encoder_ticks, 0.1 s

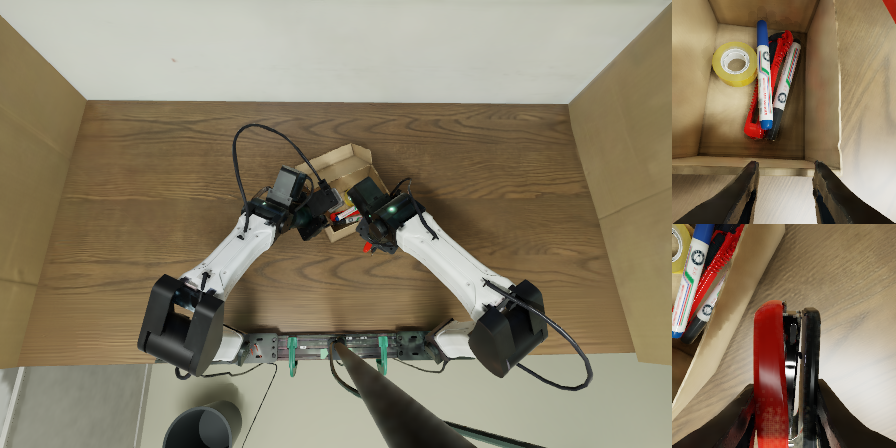R joints 35 91 70 -62 8 67, 266 -102 130, 17 -5 -98, -56 -83 -6, 30. L joints -25 92 59 -28 27 30, 314 30 121, 21 -59 -78, -89 -45 10, 29. Camera 38 33 903, 32 -4 -95, -1 -100 3
2444,3079,2843,1348,2144,2816,30,1765,3090,2718,1734,2358,2389,29

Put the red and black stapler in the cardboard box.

2468,3132,2953,1314,2184,2957,0,1866,3042,2627,1824,2480,2454,29
